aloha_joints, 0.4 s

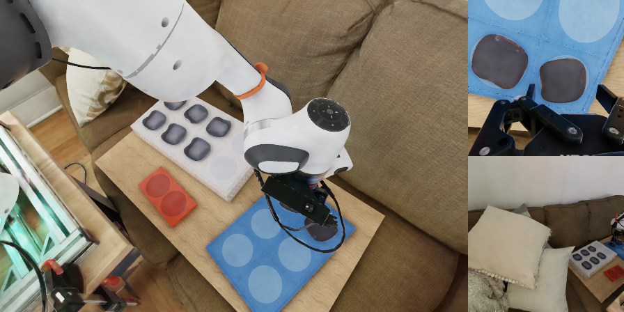R joints -31 76 -9 -73 15 146 -57, 522 -421 234, -4 2 -100, -18 98 3, 87. Camera 278 -518 880, 30 42 -86, 70 -71 -11
[-0.548, 1.324, -0.151, -1.272, 0.263, 2.543, -0.994, 0.99]

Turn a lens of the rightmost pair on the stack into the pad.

[-0.498, 1.271, -0.209, -1.175, 0.293, 2.161, -0.693, 1.00]
